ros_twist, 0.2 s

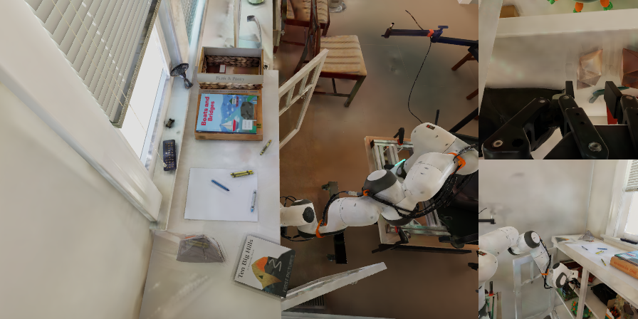R 734 231 -350, 72 -5 -69, 7 100 0, 37. Camera 763 595 1024, 4 -46 -89, -100 -9 1

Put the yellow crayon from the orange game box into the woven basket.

twist: {linear: {x: -0.196, y: 0.009, z: 0.121}, angular: {x: 0.42, y: 0.61, z: -0.27}}
gripper: {position: 0.037}
